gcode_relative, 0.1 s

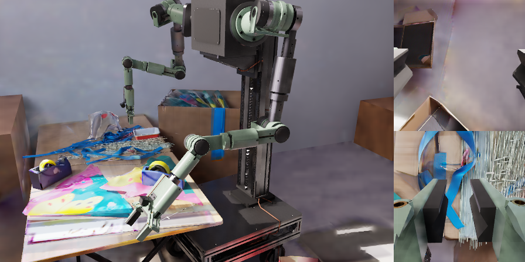R 295 -558 207, 2 0 -100, -18 -98 0, 19. L 668 460 208, 72 0 -69, -1 -100 -1, 75. Base. Camera 965 1351 869, -47 -81 -34, -86 50 0

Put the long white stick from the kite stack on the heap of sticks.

T1 G91 G1 X-1.1 Y-0.2 Z-2.3 A-0.1 B0.3 C-0.1 S20.4
